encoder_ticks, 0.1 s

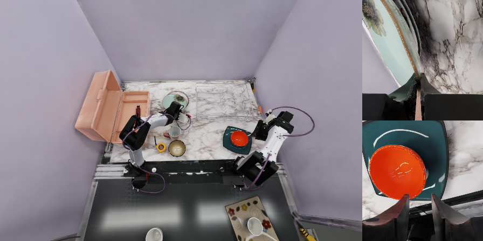R joints -43 64 57 -65 -17 -15, 174 -405 146, 42 2 -91, -38 -90 -20, 28. L joints -36 104 59 -4 -12 77, 413 108 62, 66 -19 -73, -69 23 -68, 6. Camera -167 41 950, 49 0 -87, -1 -100 0
1558,2773,2701,1309,1850,1879,28,1642,3231,2725,2007,1907,2928,6

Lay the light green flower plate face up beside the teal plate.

1558,2773,2701,1309,1850,1879,29,1638,3202,2729,2034,1894,2930,0
